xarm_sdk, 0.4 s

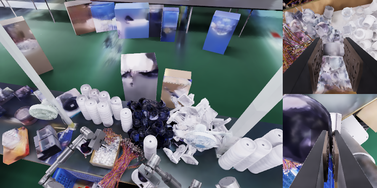R 178 -48 248, 6 -3 -100, -69 -72 -2, 3. L 460 313 169, -1 -34 -94, -93 35 -12, 23. Camera -66 -12 1433, 66 0 -75, -2 -100 -2
right.set_servo_cartesian([177.6, -47.9, 248.4, -178.7, -3.8, -44.1])
right.set_gripper_position(34)
left.set_servo_cartesian([460.4, 312.8, 169.2, -172.8, -18.7, -112.9])
left.set_gripper_position(252)

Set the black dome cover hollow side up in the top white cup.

right.set_servo_cartesian([206.2, 3.4, 177.8, -178.4, -4.5, -34.6])
right.set_gripper_position(0)
left.set_servo_cartesian([460.3, 312.7, 169.1, -172.8, -18.7, -113.0])
left.set_gripper_position(190)
